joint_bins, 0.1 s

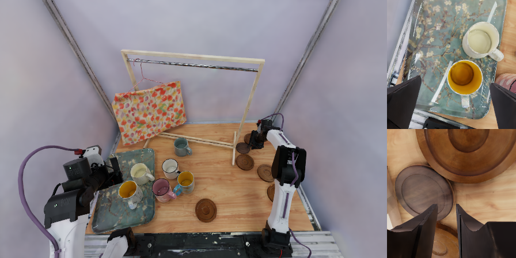R joints -11 133 106 -39 -12 9, 510 -359 34, 43 13 -89, -24 -94 -26, 26. L joints 14 50 69 -60 -2 -1, 213 364 281, 72 21 -66, 27 -96 0, 90. Camera -55 1 873, 66 1 -75, -1 -100 -3

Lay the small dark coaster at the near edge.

128 128 128 128 128 128 72 128 128 128 128 128 128 255
